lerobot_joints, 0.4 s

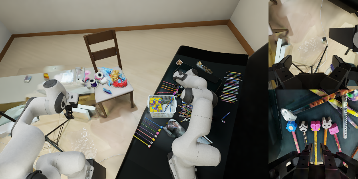R joints -20 66 7 -75 24 144 42, 728 -507 48, 19 30 -93, -84 55 0, 18. L joints 0 -40 0 -154 -1 113 46, 327 368 432, -2 -1 -100, -100 1 2, 85. Camera -155 -43 1369, 56 -2 -83, -7 -100 -3
{"right_j1.pos": -19.7, "right_j2.pos": 65.7, "right_j3.pos": 6.8, "right_j4.pos": -75.2, "right_j5.pos": 23.8, "right_j6.pos": 143.9, "right_j7.pos": 42.3, "right_grip.pos": 21, "left_j1.pos": -0.3, "left_j2.pos": -40.2, "left_j3.pos": 0.4, "left_j4.pos": -154.3, "left_j5.pos": -0.5, "left_j6.pos": 113.1, "left_j7.pos": 45.9, "left_grip.pos": 100}

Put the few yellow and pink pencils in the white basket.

{"right_j1.pos": -19.7, "right_j2.pos": 66.9, "right_j3.pos": 6.9, "right_j4.pos": -74.0, "right_j5.pos": 23.8, "right_j6.pos": 144.2, "right_j7.pos": 41.9, "right_grip.pos": 22, "left_j1.pos": -0.3, "left_j2.pos": -40.2, "left_j3.pos": 0.4, "left_j4.pos": -154.3, "left_j5.pos": -0.5, "left_j6.pos": 113.1, "left_j7.pos": 45.9, "left_grip.pos": 100}
